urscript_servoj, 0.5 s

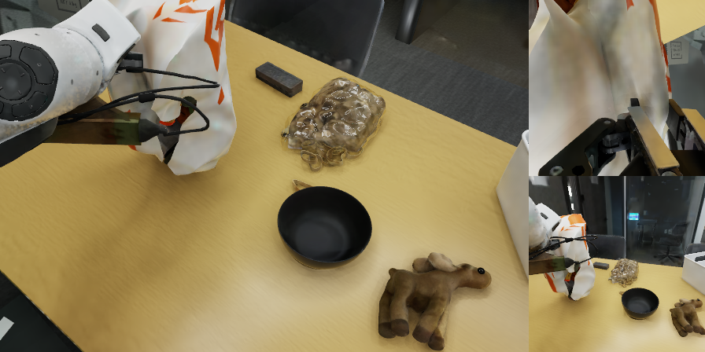R joints 39 -54 -32 -164 26 164 -56, 446 114 320, 60 62 -51, -68 73 8, 29. Camera 138 -466 735, 51 42 -75, 65 -76 1
servoj([0.6781, -0.9452, -0.5504, -2.8581, 0.4561, 2.8656, -0.9848])
rq_move(171)

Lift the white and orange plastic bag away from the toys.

servoj([0.7887, -1.1268, -0.8385, -2.8882, 0.4914, 2.9029, -1.2049])
rq_move(255)
